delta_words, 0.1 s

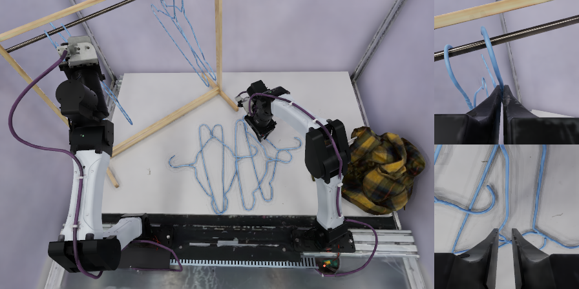R 143 886 530, -12 98 15, 80 0 60, 17. L -361 447 527, -31 -34 89, 90 21 39, 3. Camera 962, -3 87 49, 100 3 0

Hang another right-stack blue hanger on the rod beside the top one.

R right 0 tipaway 0 open 1 L left 6 down 1 away 8 cw 1 close 3
